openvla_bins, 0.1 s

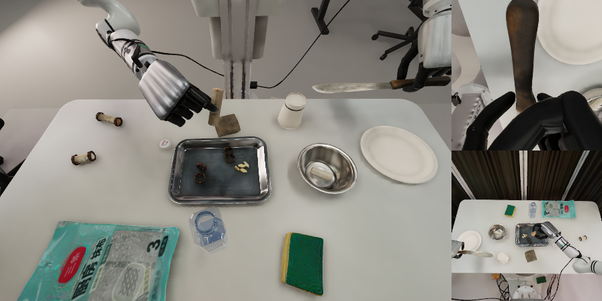R -23 -88 392, 94 0 34, 29 51 -81, 20, tips -32 95 115, -51 112 136, -39 71 78, -49 76 61, -64 78 50. L 421 -157 457, -27 47 84, -10 86 -51, 23, tips 20 95 119, 42 117 141, 33 73 79, 47 77 69, 61 81 58. Camera 469, -4 -54 -84

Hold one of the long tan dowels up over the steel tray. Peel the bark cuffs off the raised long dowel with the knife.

132 125 128 135 138 122 0 128 128 128 128 128 128 128 128 128 128 128 128 128 128 128 140 133 144 128 122 122 0 128 128 128 128 128 128 128 128 128 128 128 128 128 128 128
